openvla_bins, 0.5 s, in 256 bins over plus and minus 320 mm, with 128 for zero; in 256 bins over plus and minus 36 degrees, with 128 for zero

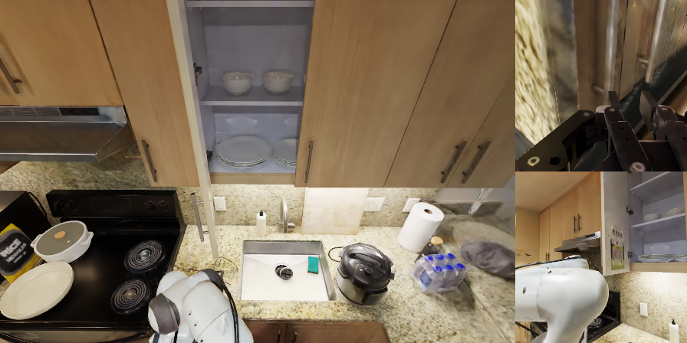R -412 793 1175, -20 25 95, 0 97 -26, 26. Camera 1273, 0 -82 -57

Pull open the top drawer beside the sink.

128 128 128 128 128 128 78
